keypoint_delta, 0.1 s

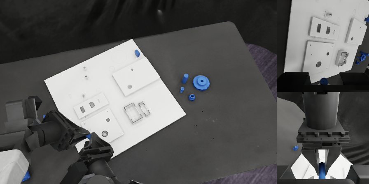R -134 677 156, -58 19 79, 55 -62 56, 33. L -153 673 169, 43 79 43, 55 -61 57, 12. Camera 780, 1 91 42, 100 -1 0

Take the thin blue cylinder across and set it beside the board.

R504497494506495507503502501 L500498500496503496504493505
